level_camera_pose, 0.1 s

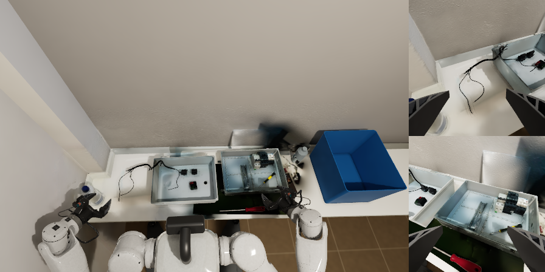R 337 1081 366, -37 58 73, 90 2 44, 89. L -478 1068 333, 27 57 78, 94 3 -35, 90. Camera 1341, 1 84 54, 100 -1 0
R584770342463558573590502544089 L380767333527557578594503465090

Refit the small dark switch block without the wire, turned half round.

L381767335527557577594503465050
